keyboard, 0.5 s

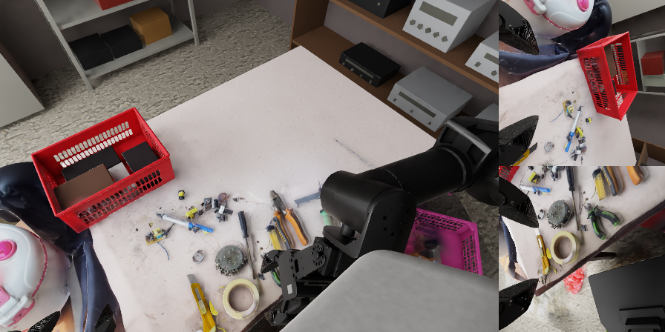R 32 677 130, -42 91 -3, 7 0 -100, 79. L -335 660 101, -10 59 80, 99 -2 14, 92. Camera 823, 0 83 56, 100 0 0

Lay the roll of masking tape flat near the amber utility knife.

esc
